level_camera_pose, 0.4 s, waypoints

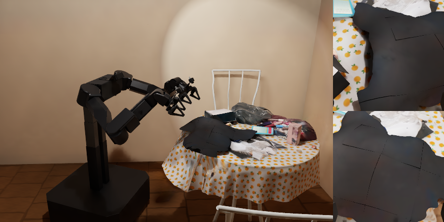R 93 599 1630, 83 55 -10, -12 0 -99, 98. L 174 599 1839, 68 55 -49, -58 0 -81, 99. Base. Camera 792, 0 34 94, 100 0 0
R523650658583555490488500401098 L544650710568555451442500419099 B500500500

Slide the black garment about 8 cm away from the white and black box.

R523649658583554490488499401100 L544649710568554451442500419100
